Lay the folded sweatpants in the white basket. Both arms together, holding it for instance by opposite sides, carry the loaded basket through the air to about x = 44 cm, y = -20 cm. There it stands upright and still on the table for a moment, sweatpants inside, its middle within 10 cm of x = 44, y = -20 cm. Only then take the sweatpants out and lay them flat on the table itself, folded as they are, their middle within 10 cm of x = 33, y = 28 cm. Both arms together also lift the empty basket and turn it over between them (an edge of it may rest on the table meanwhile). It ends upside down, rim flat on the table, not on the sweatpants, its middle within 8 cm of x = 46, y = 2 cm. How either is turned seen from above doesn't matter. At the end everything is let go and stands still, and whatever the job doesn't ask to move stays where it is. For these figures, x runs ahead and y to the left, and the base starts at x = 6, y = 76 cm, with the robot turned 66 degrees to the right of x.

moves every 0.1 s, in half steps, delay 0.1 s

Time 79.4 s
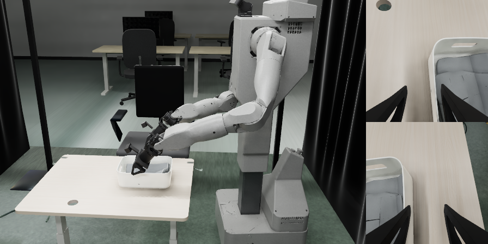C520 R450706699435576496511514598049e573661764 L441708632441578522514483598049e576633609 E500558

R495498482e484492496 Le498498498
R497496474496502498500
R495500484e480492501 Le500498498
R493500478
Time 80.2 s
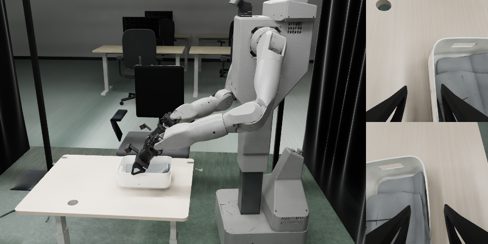C520 R449705689435576495512516598049e566658761 L441708633441578522514483598049e576633609 E500558

R496498490e482494505 Le500498500
R498500486
R496498486
R494502488500502498500
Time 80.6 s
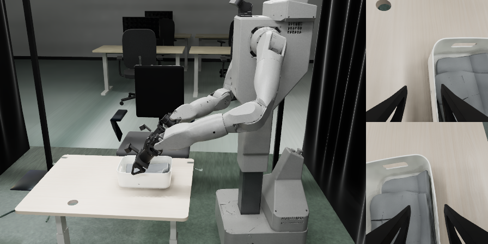C520 R449705686435576494512518598049e564657761 L441708633441578522514483598049e576633609 E500558

R496500484
R498496486e484492500 Le500498498
R498494486
R494496490498500500500
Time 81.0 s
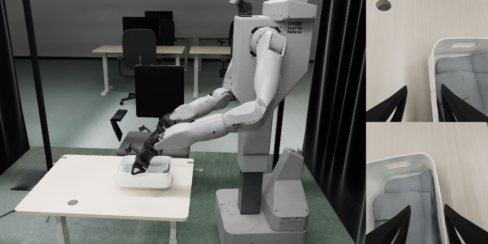C520 R449706683436577494513518598049e562655759 L441708633441578522514483598049e576632609 E500558

R492500494
R496502494
R498500494
R500496494
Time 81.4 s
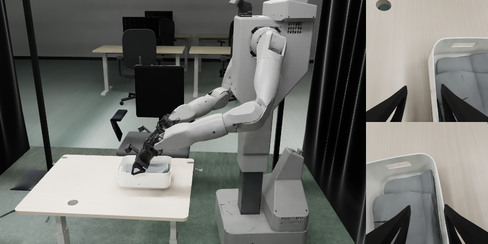C520 R448706683437577495514518597049e561654759 L441708633441578522514483598049e576632609 E500558

hold
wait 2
R498500506500498500500 L504502506500496500500
R498502512500494500500 L510506512500494500500
R497512522500490500500 L517514529502492500500
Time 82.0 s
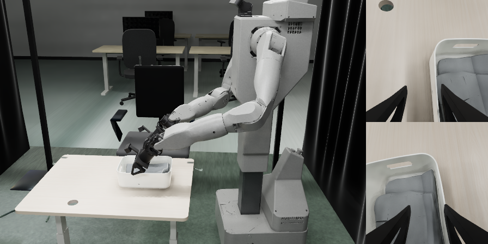C520 R448706682437577494513518597049e561654760 L441707632440578520512484598049e576633609 E500558

R497522534502490500500 L525526535502490498500
R499536530502492500500 L523540535502492498500
R501542518 L515544534
R502534508 L509536524
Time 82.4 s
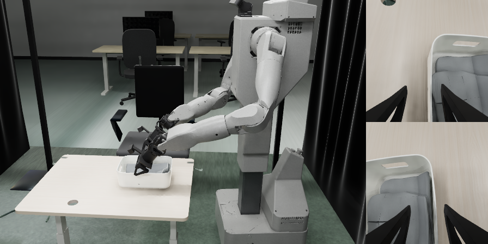C520 R447709687436577490507519598049e560656764 L443711636439577516506484599049e579635610 E500558

R504528500 L506530512
R502522496 L504526506
R502520496 L502524504
R502516496e490496506 L502522510
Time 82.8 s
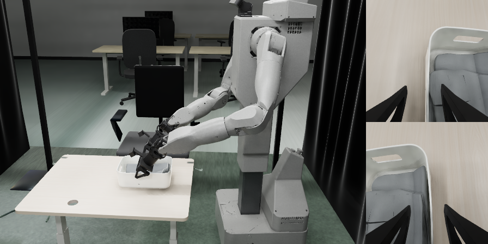C520 R448715687437577490507519598049e560656765 L444715637439577516505484599049e579637613 E500558

R498512498e488496508 L502520512
R496512502 L502520510
R494516506 L502518508
R498512504 L502512508
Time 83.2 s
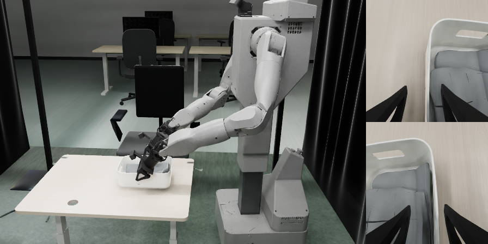C520 R448717685437577489506519598049e559655764 L445719637439578516505484599049e579638614 E500558

R500506502 L500506508
L500504508
L500504508
L500504508
L500504508
L500502506
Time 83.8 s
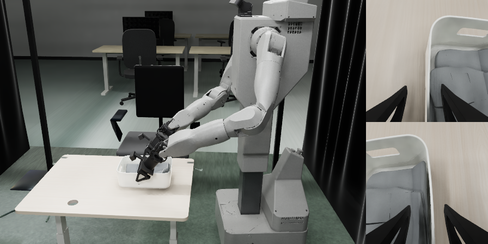C520 R448719686437577490507518598049e558655764 L445720637439578516505484599049e579639614 E500558

hold
hold
hold
R500500500500498500460 L500500500500500500460
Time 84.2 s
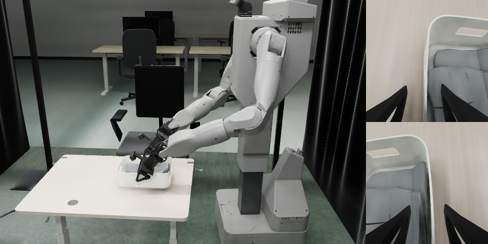C520 R448719686437577490507518598049e558655765 L445720638439578517505483598049e578639615 E500558

R500500500500498500460 L500500500500500500460
R500500502500500500465 L500500500500500500465
R500500498500500500485 L500500500500498500485
L502500504
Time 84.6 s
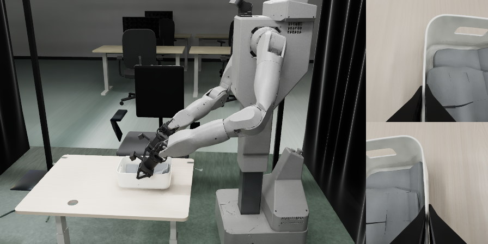C520 R447719687437577490506517598005e558655765 L444720638439578516506485599004e578639615 E500558

L502502504
L502500504
hold
hold
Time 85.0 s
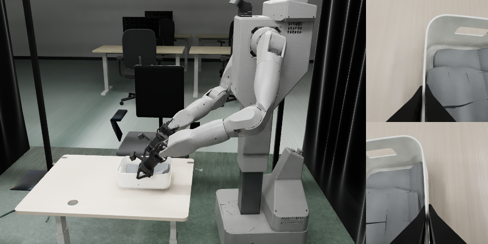C520 R447719687437577490506517598005e558655765 L444720637439578515505485599004e578639615 E500558

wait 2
R500498500
R500496500
R500486500 L500488504
R500476502 L500476504
R494458514 L492456516
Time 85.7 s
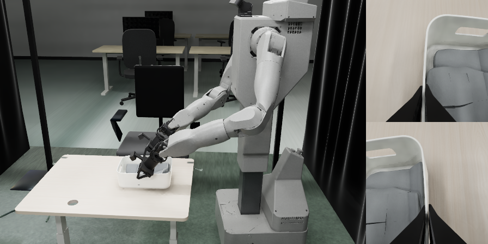C520 R448719687437577491506517598005e558655765 L445720638439578515504484599004e579639615 E500558

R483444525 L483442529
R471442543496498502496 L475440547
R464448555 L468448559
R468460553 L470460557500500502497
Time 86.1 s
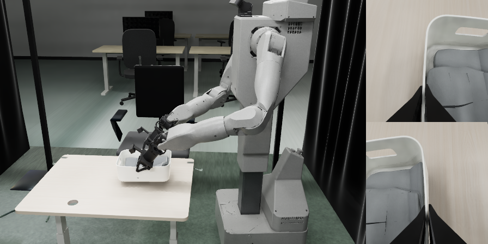C520 R445709693437577491506517598003e558656770 L443712643440578515503484599003e578639614 E500558

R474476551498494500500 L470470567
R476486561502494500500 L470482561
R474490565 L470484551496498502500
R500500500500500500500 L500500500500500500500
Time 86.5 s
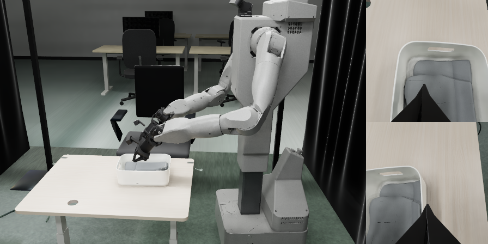C520 R439703701437576486503520598000e556657777 L438706657439577517504481598000e574641619 E500558

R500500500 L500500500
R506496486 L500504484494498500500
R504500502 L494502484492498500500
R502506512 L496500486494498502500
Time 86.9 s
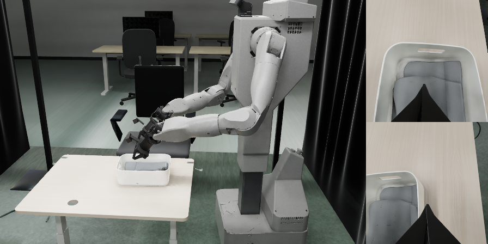C520 R438702702436575485503522598000e556656779 L438706661440577520504478598000e573642621 E500558

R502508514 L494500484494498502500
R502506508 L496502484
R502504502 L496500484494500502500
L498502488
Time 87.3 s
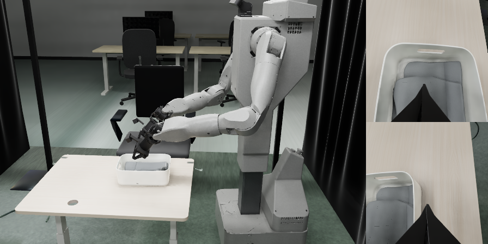C520 R438703704436576486504521598000e556656780 L437706661440577519505479598000e573642621 E500558

L498502490
L498500494
hold
hold
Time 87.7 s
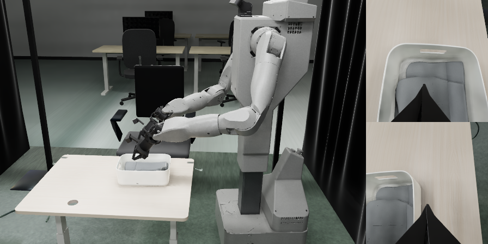C520 R438703704436576486503521598000e556657780 L437706660439577518504480598000e573642621 E500558

hold
R504502494502500500540 L502502490498500500540
R508504490502500500540 L507504480498498500540
R515508480502500500540 L511506456496498500540
R519512471502500498521 L518508444496498500522
R517510472502498498508 L515506450496498500508
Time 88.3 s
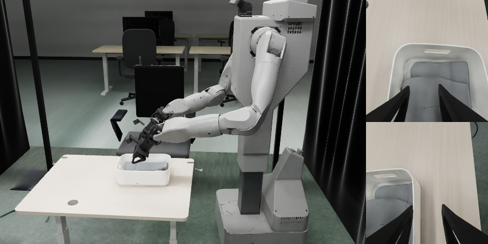C520 R440704702437577488504519598045e556657779 L438706656439577517504482598045e574641620 E500558

R513506476 L513502456
R508502482 L511500468
R508506486e511502480 L511500470498500500500
R508506488502500500500e511502480 L511502474
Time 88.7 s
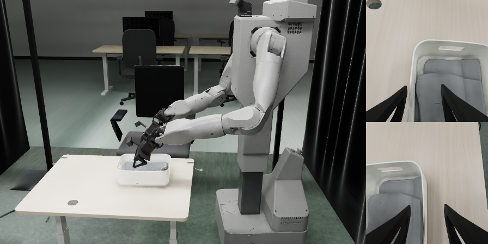C520 R442705698437577488503518598049e557657776 L440707648439578515503484599049e576639616 E500558

R510508484 L509500476
R506502486 L504498484
R504500492 L504498486498498502500
R502502494 L504498486
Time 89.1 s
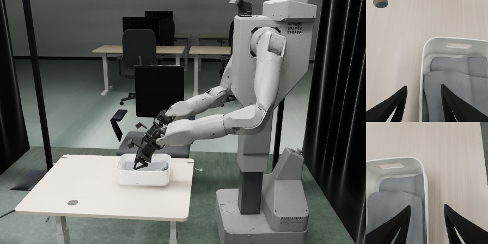C520 R444706696438577488503518598049e559657774 L441707644439578513502485599049e578638614 E500558

R504502492502500500500 L508500486e502486484
R506502490 L508502488e500486484
R502500492 L504500488
R500500496 L496494496
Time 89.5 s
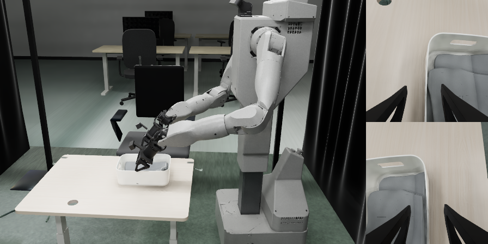C520 R444706695438578488503517598049e559657773 L443708642439578512501486599049e579637612 E500558

L496494500
L498496502
L498496502
L498496502
R500506498 L498504502
R500512496 L500512502
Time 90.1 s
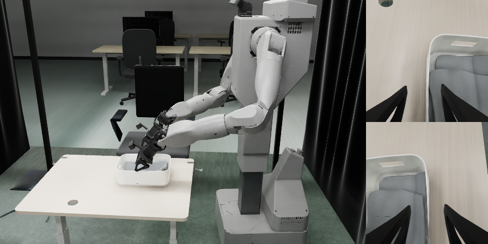C520 R444707695438578489503517599049e559657772 L443708641438578512501486599049e579637612 E500558

R500526492 L500528502
R498532488 L500540502
R498524492500500502500 L502538508
R496516492 L504530512
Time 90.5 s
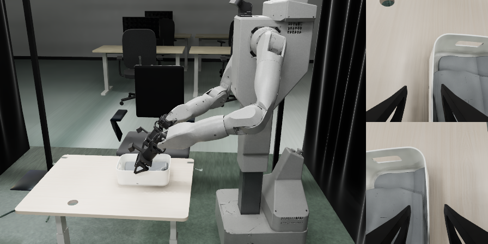C520 R445713694438578489503516599049e559657771 L442712640438577511501486599049e578637613 E500558

R496514494 L500522508
R498516494498502500500 L500522502
R498514494 L502522502
R498512494 L502520504
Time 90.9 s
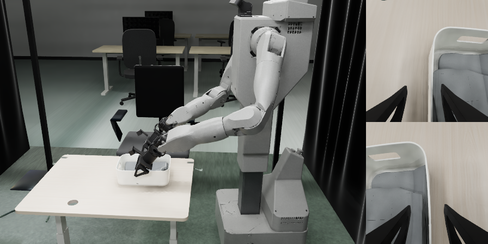C520 R445716693438577489504517598049e558656770 L442716641438577512501486599049e577639615 E500558

R498504496 L500514506
R498504496 L500514504500502498500
R496506496 L500514504
R496508496 L500514504
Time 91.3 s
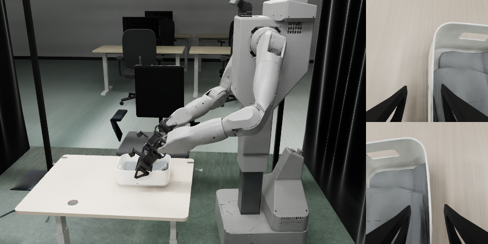C520 R445718693438577489504517598049e558656769 L442718641438578512502486599049e577639616 E500558

R498502498 L502510504
R498498498e492498508 L502506506
R498496498e492498510 L502504504
R496494500 L502504502
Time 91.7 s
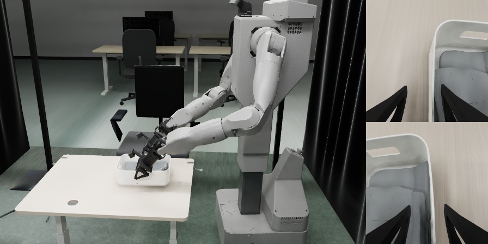C520 R445719691438577488503517598049e558656768 L442719642438578512502486599049e576640616 E500558

R492494506 L502504504
R494498506 L502504502
hold
hold
